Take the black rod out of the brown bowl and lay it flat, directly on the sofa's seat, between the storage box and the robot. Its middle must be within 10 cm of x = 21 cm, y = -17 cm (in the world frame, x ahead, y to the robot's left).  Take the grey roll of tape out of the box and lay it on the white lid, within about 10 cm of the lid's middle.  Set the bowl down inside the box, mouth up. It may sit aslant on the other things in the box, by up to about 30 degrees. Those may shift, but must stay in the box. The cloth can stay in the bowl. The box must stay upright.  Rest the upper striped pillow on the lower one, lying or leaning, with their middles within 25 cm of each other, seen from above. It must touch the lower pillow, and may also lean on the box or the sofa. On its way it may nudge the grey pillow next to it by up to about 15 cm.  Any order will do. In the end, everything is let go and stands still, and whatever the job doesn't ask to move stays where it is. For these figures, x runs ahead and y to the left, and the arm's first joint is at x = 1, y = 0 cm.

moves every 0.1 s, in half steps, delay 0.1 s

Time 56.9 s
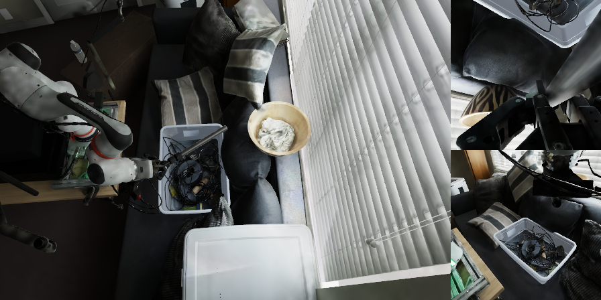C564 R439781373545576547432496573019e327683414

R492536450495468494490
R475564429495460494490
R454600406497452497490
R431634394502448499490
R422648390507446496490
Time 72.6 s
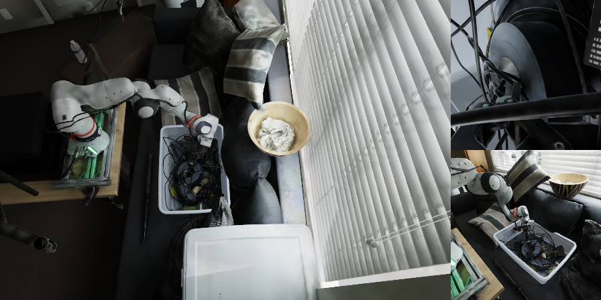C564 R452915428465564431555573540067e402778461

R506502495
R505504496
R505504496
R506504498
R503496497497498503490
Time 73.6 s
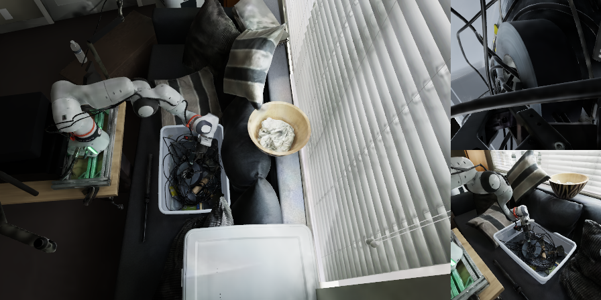C564 R452912427464561429553576538061e402777461

R471430496478506518460
R465418492485504513460
R464386491488504510460
R461352491489504509460e510354518
R468318496491504508460e503324516
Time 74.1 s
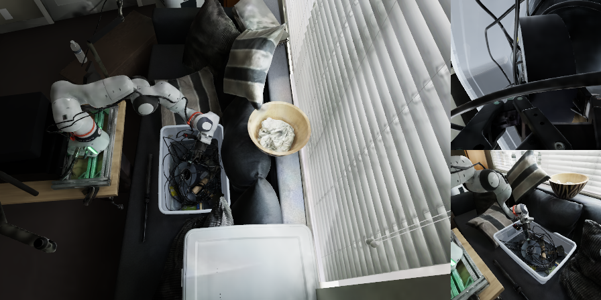C564 R449903425460553425549581531051e402773463

R472296500492504506460
R475296505494502505460
R474304506494502505460
R470340504494502505490
R470374501492502506490
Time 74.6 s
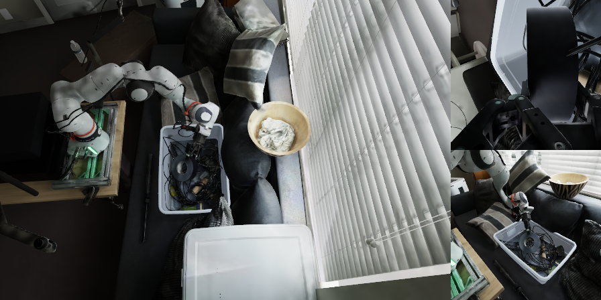C564 R449877425459553426549581531050e402749464

R472412500491500508490
R477438498491500508490
R484452500491500508490
R490458500491500508490
R496458501491500505490
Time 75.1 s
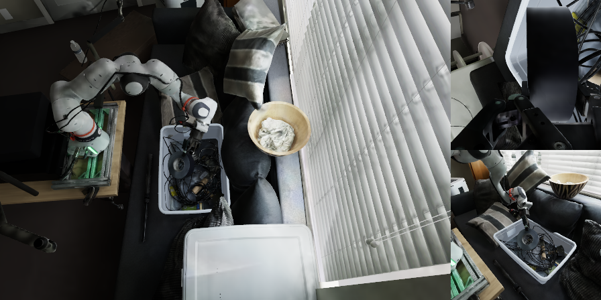C564 R446869425458553426549582531050e400739464

R500458503491500505490
R498460501491500505490
R498466501494502505490
R497480500
R499492496
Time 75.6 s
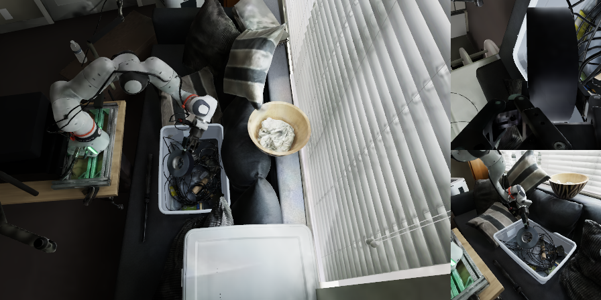C564 R446863426458550424547583528050e399737464

R499502496
R500506497
R500506497
R502508499
R501496492502504496490
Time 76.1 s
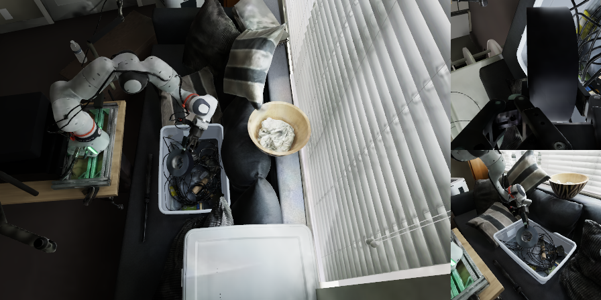C564 R445863426457549424547584528050e399737464

R501486486504508492490
R500456472509516482490
R498430463514526473490
R492394450522538458490
R484366440526548447490
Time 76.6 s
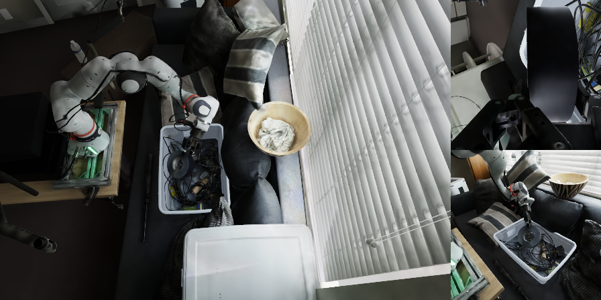C564 R447858420456553427553581526050e398731460

R478346435531554440490
R472336435531556438490
R470336439533556436490
R471340443533556434490
R478346445532556432490
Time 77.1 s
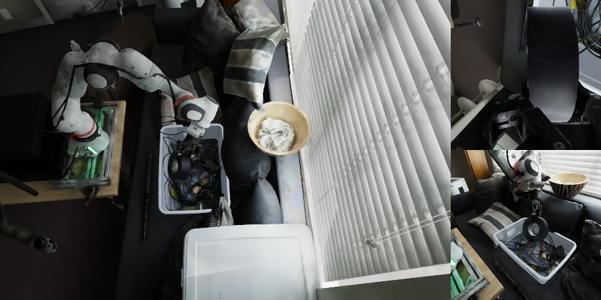C564 R447830403457576451581556515050e384704445

R485348445531556430490
R499354436528556427490
R512358430525554427490
R531368415523552424490
R545374403519550422490
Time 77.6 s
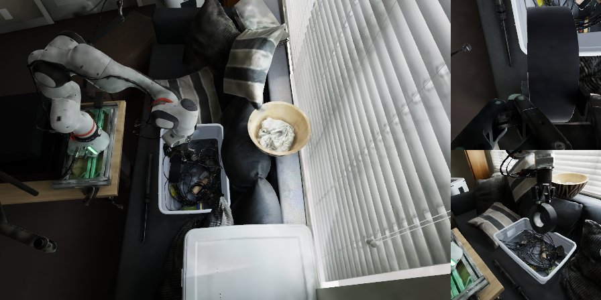C564 R445803387477594475597522492050e359686431

R563392388513548422490
R577404377507546421490
R592424367502540423490
R603440358496536426490
R614460352490528431490
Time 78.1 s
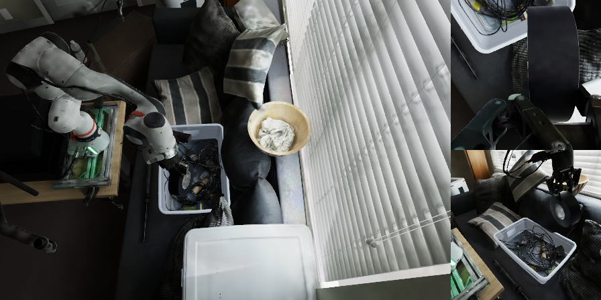C564 R453787363512598484593483467050e346682425

R622474343485526435490
R628492335479522440490
R634500327473520445490
R638506321468520446490
R641508319467520447490
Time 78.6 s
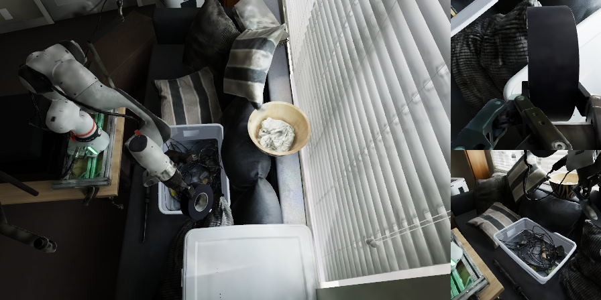C564 R468787339542587475577451459050e358687421

R638510316468520449490
R633508312468520449490
R628508309469522447490
R622508308471524446490
R610518319474524449490
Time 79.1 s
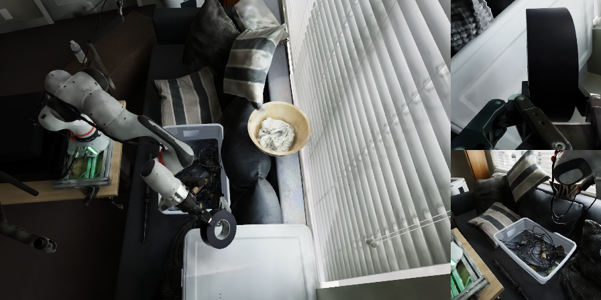C564 R489794313560569460560428466050e376704404

R599530330476526452490
R585544355478524458490
R575552374481522461490
R564556392482520466490
R553556401485520469490
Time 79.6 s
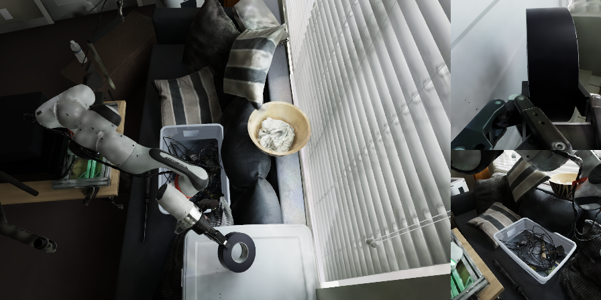C564 R506806295570554453546416472050e383732384

R539546408486520470490
R529536416488520473490
R519528435492520475490
R509530451496518480490
R501524463499516486490
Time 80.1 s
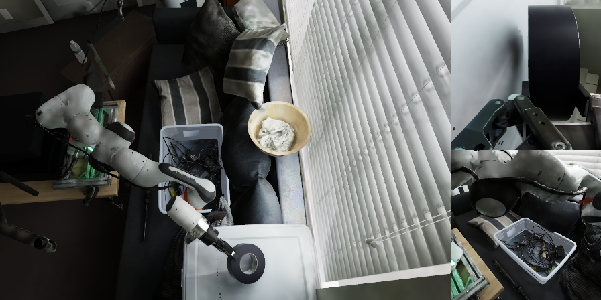C564 R514815285573544448538410477050e389757383

R496520473500512487490
R489516478502512490490
R486516480504510492490
R485514481505510491490
R485514481504510492490
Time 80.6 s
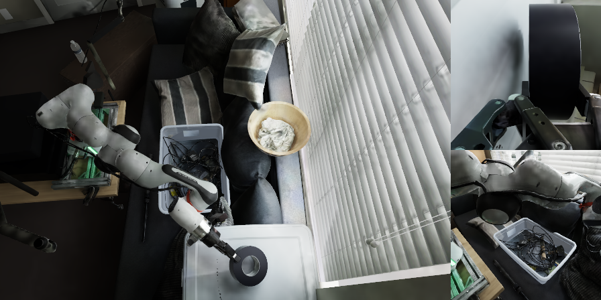C564 R516817284573541446535409478050e391765385

R484514484504510492490
R487510487502508496490
R491508492500506497490
R492506496
R494506499
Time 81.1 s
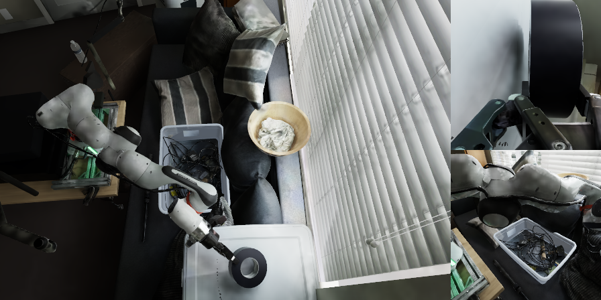C564 R515818282573540444531408475050e391769385

R494504499
R496504498
R496504498
R496504498
R496504498
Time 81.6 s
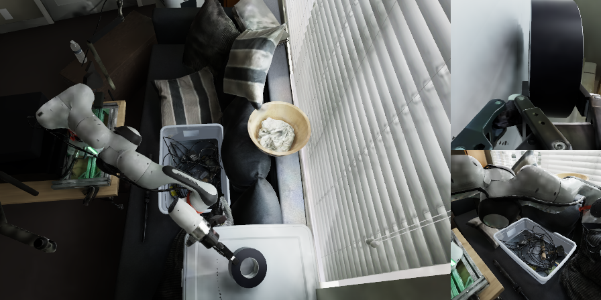C564 R514818282572539443530408475050e391769386

R496504498
R496510498
R496516501
R494526502
R493536504
R486544511501500502515
R478552518503498500515
R461546532504498502515
R448520541501498502508
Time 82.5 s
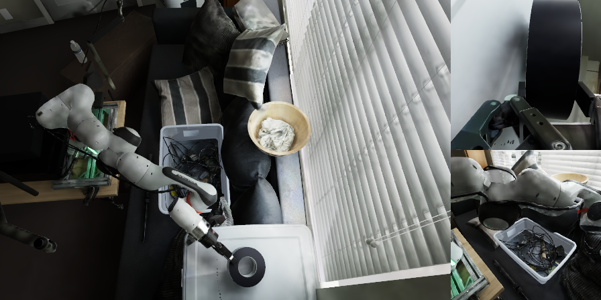C564 R512824283571539442530408475061e390769384

R458476543
R467474551501492504500
R480476545501490504500
R491476539499490506500
R500474531500492503500
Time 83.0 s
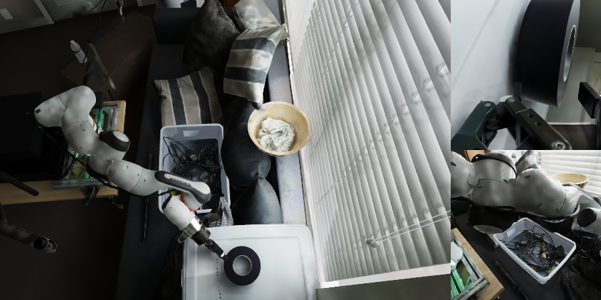C564 R503826286571539441529408474064e383762376

R506474526500492503500
R511474522498494501500
R511474520498494501500
R509474514
R505478506
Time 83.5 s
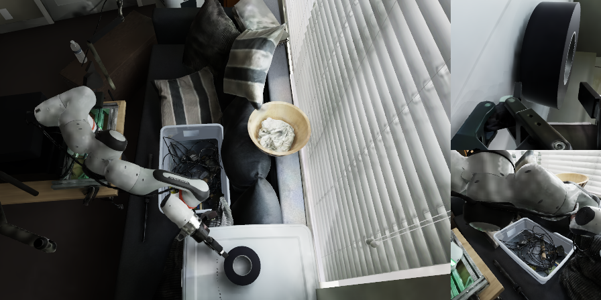C564 R504825289571540443531408474064e382758375

R501486502
R499496498
hold
R500504497
R500504497
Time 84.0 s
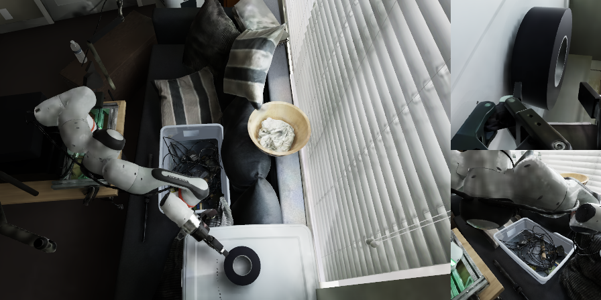C564 R504823289572540444532408475064e381756374

R502502496
R502502496
R502502496
R502502496
R502502496
R502502496
R502502496
R502502496
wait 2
R504502502
R504502502
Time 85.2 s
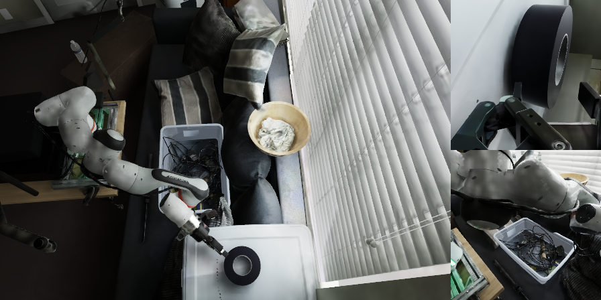C564 R504823289572540443531408475064e381756375

hold
hold
hold
hold
hold
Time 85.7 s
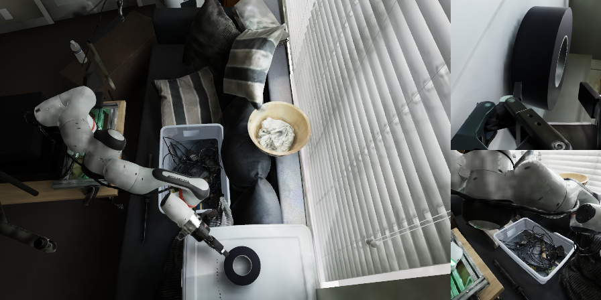C564 R504823289572540443531408475064e381756375

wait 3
R495490507503498503500
R488478510504498505500
R472448523510496512500
R458422537514494520500
R447398565519490529500
R438386588520486533500
R441402624519482536500
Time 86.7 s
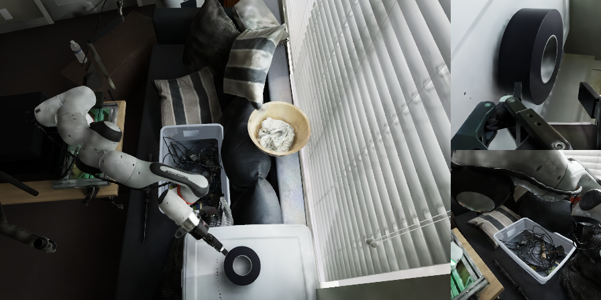C564 R503814292570548447537412470065e381742378

R443426651516480536500
R450454679514478535500
R457474693511476535500
R462482702512476534500
R465482703512476534500
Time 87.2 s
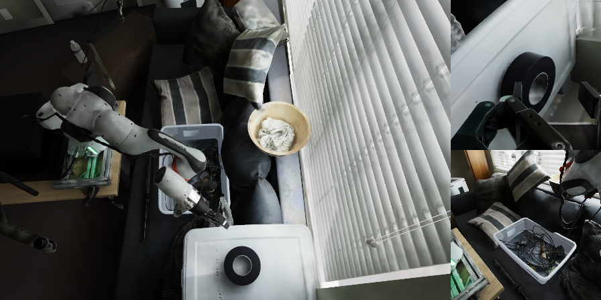C564 R503799317567563461557423472065e381713397

R465480700514476533500
R467478699513476531500
R467480696511476532496
R467484693511476532500
R469486692510474534500
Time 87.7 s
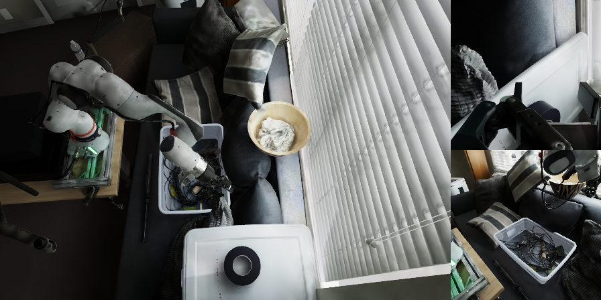C564 R505792353560576476573435478062e378699420

R471488690508474532500
R472486686508474532500
R475486684507474531500
R479484681507474531500
R483484680507474531500
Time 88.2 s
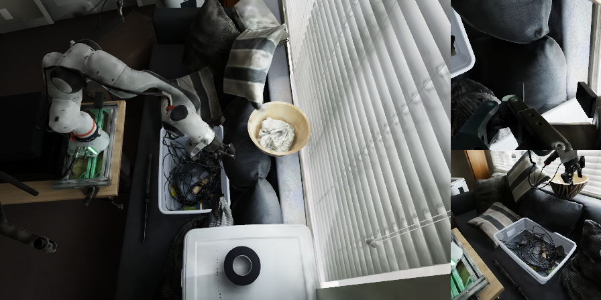C564 R506787389549586491586450489060e372693432

R503492674504476527500
R524500667502478524500
R555524652500484518500
R582548637497490515500
R596566607495496509500
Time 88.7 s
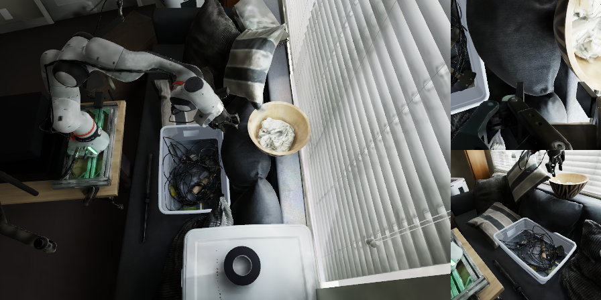C564 R510782423538592503592462499060e372693438

R601576585494500508500
R581568555492500506500
R562554534494502505500
R538536515494502505500
R518524503495502504500
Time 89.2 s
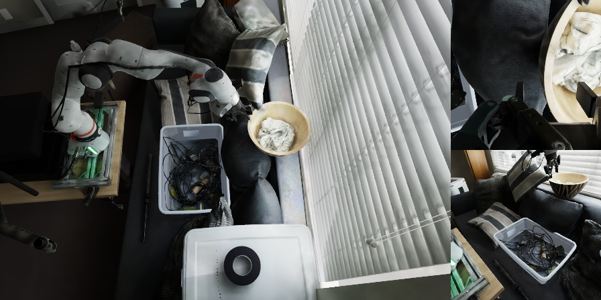C564 R524791438536593503593463501060e384703444

R506518498495500504500
R499518496497500505500
R495520494497500505500
R495520494497500505500
R498520494e507508505
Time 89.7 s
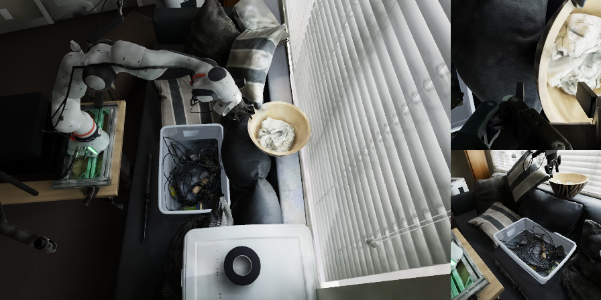C564 R526791439536593502593464501060e386706444

R499514498e505508506
R500508500
hold
hold
R500496500
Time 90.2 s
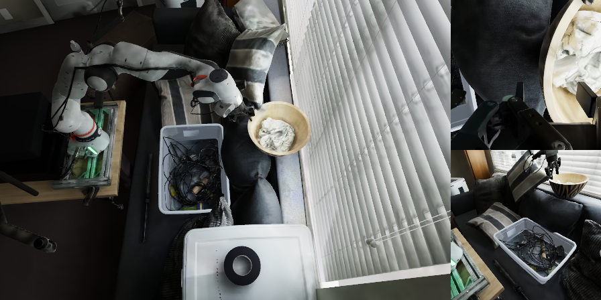C564 R526794438534594501594466502060e387707444

R500496503
R498498504
R498500504
hold
hold
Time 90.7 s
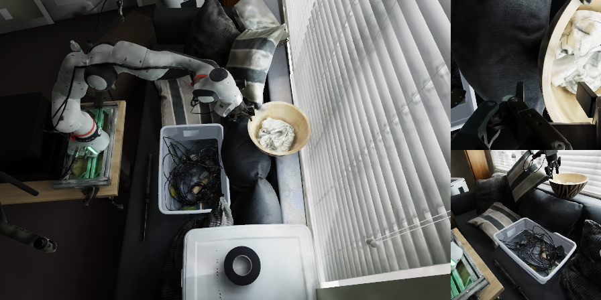C564 R526793438535594501594465501060e387707445

hold
hold
R504514499
R509526498
R519550498
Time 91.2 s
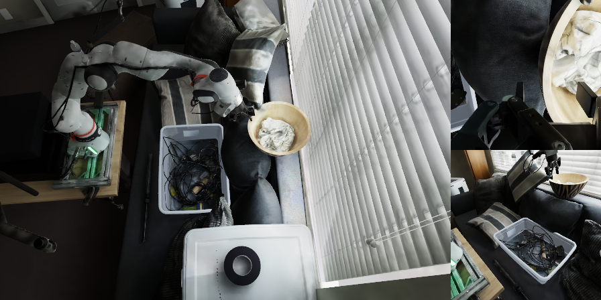C564 R526794438534594501594466501060e388707445

R533570496
R546586496
R556594493
R562596493
R563594495501500494500
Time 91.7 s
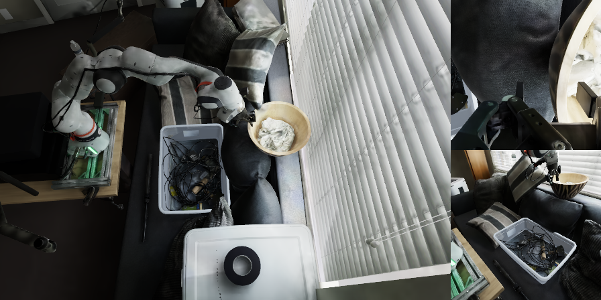C564 R528807438532595500595468501060e393714446

R557574497501500494500
R553556498502500493500
R541530500502500493500
R531510500502500493500
R524498501502500493460
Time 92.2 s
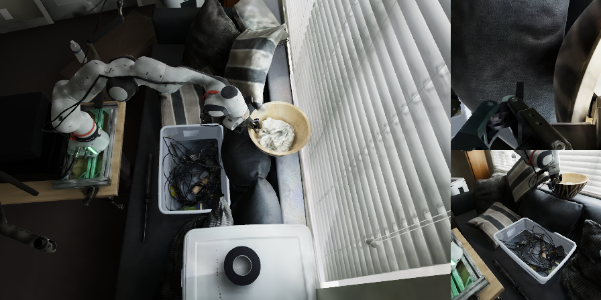C564 R534821437532595499595468501060e400725446

R520494502503500495460
R516494500503500495460
R514498499503500495460
R512500498502500496464
R506502498502500499474
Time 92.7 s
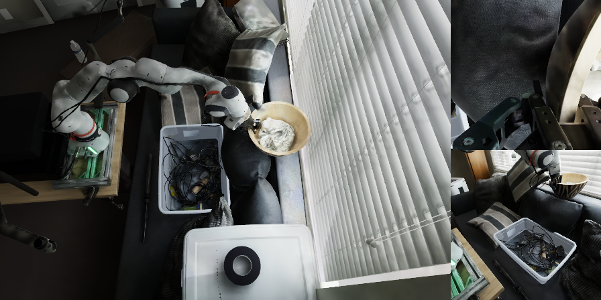C564 R536820437534594500594466501021e400727445

R502504499500500500484
R499506498500500500484
R499506498500500500484
R499506498
R499506498
R497506497
R497506497
R499502486
R498496476
R499482454
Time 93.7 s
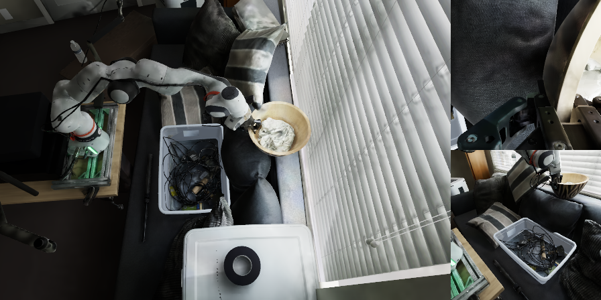C564 R537819437535594501594465501017e401727444

R498470434
R483442429
R467418431
R448396447
R435376463
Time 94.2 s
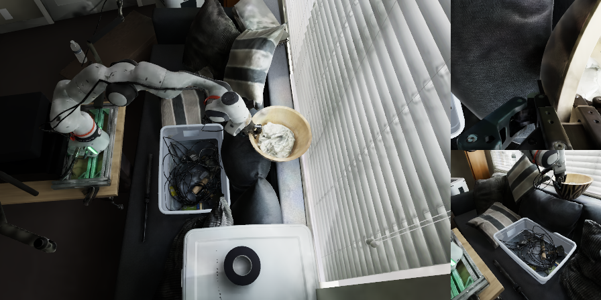C564 R536816427534594501594466501016e399724440

R442372477
R450376490
R463396497
R473418499496498495490
R482434500496498495490
